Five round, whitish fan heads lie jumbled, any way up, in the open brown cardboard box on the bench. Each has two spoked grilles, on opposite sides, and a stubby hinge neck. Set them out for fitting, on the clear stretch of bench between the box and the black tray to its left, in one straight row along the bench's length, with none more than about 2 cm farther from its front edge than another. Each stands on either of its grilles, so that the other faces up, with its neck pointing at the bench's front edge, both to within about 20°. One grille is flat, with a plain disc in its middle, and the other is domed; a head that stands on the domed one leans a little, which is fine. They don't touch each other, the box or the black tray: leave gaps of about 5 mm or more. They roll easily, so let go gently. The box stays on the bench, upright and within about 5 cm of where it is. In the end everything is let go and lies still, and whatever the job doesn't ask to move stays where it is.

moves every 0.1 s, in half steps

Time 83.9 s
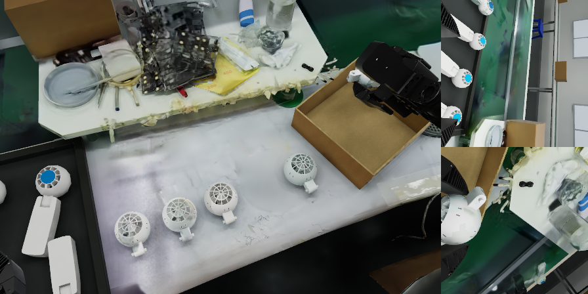C562 R572652380485561578554439558061e647604294 L415627284449527582585502553095e483657185

R470486483492474487490e502462523
R463484476490468482490e499456531
R459482468490464479490e496452536
R458486458485464478490e492450538
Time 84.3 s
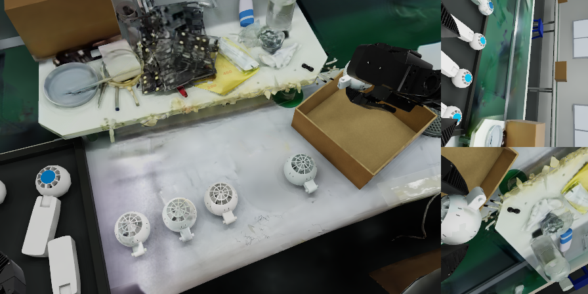C562 R564649375475569568532439573060e647596299 L415627284449527582585502553095e483657185

R460490452484464477490e489452538
R462492451485466478490e485458538
R470496451487470480490e484464535
R476498456488476482490e484470532
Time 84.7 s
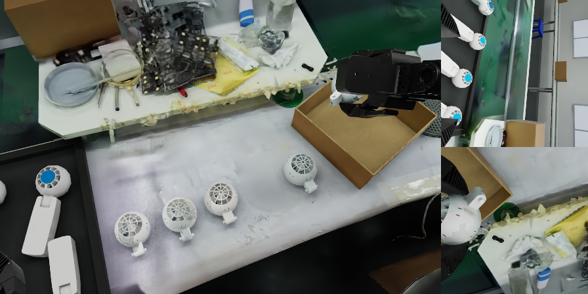C562 R557647365472579554505445583060e644588306 L415627284449527582585502553095e483657185

R484500463490482486490e485478526
R491502477494490491490e489488517
R498504489496496495490e493496510
R499504494
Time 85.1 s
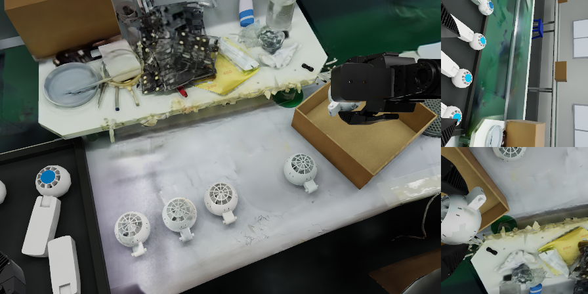C562 R555647361473583549497448586060e643586309 L415627284449527582585502553095e483657185

hold
hold
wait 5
R496502499500498500490e497498505
R482508495498492496490e488494518
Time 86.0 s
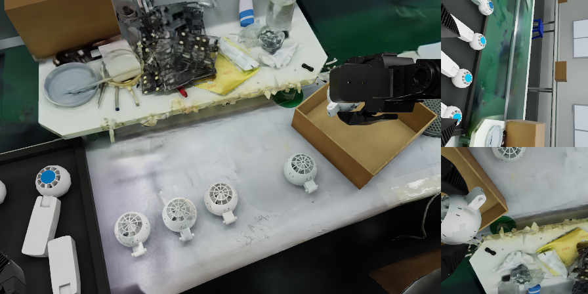C562 R554647361473583549496448586060e641585310 L415627284449527582585502553095e483657185

R464516489492484490490e471488536
R450524482487476487490e456482553
R438524478487470484490e443476561
R434536466484466477490e426472569
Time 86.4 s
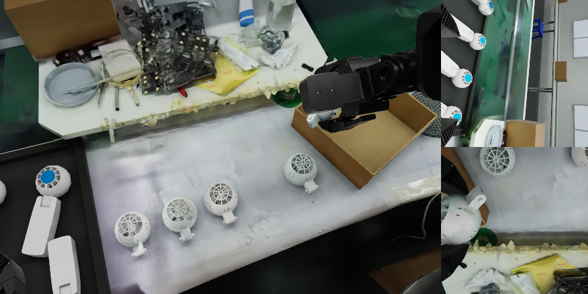C562 R543651357474589536475457587060e632581321 L415627284449527582585502553095e483657185

R430540457483462472490e409472574
R435542450481458466490e396468571
R438536452486456462490e385468563
R450538448489458459490e374472554
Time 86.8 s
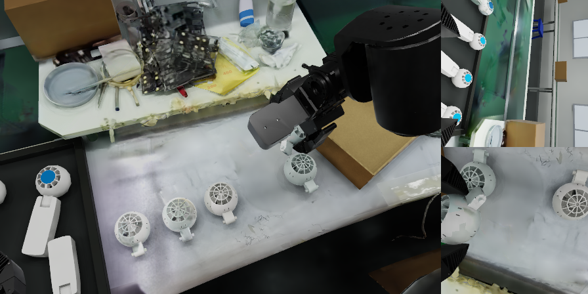C562 R530658347489597520441478578060e610575334 L415627284449527582585502553095e483657185

R460538445491458456490e370476542
R470536447495460453490e369480529
R479530452498462456490e372484517
R487524458500466457490e380488505
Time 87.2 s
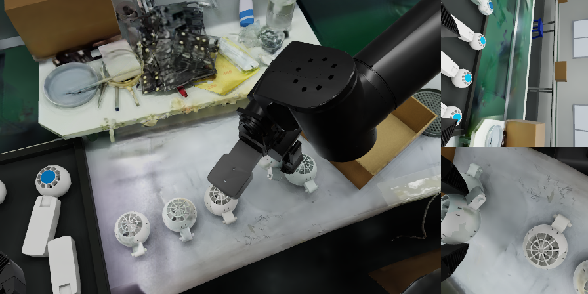C562 R523663337516597518418503558060e584570340 L415627284449527582585502553095e483657185

R491518466503470459490e390492497
R491512473507474464490e403498491
R495510478505478470490e421500489
R499508483504484479490e444502490
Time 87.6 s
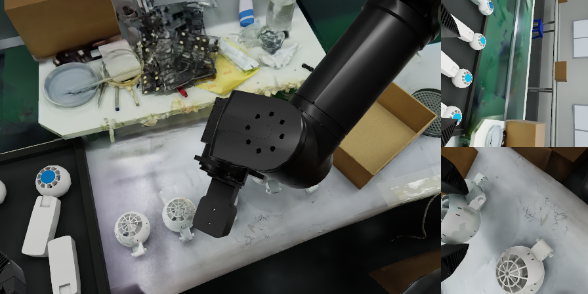C562 R521665332534590526412521543060e566569338 L415627284449527582585502553095e483657185

R501506491503492488490e467502493
R502506494502498494490e485504497
R502504497
R502506497
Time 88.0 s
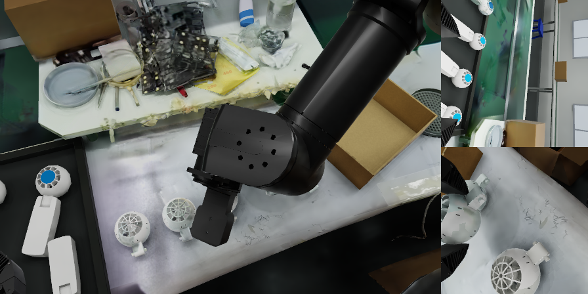C562 R521665331537588529412523542060e562569337 L415627284449527582585502553095e483657185

R504506498
R505504496
R503504495
R502504497
hold
